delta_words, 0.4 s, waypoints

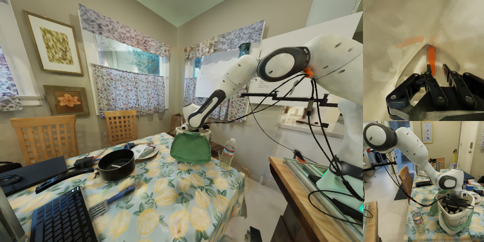R 142 401 723, 27 96 10, 34 0 -94, 30. Camera 477, 1 26 97, 100 -4 0

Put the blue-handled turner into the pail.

R left 3 up 149 near 6 ccw 1 tipleft 1 close 1
